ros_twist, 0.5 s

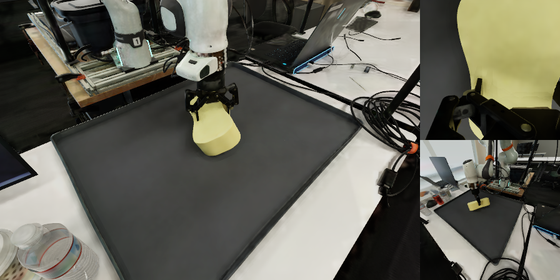R 564 -33 64, 3 5 -100, 53 84 6, 88. Camera 920 -363 465, -52 47 -72, 66 75 1

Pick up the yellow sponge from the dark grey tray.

twist: {linear: {x: -0.012, y: -0.035, z: 0.034}, angular: {x: 0.52, y: -0.31, z: 0.00}}
gripper: {position: 0.088}
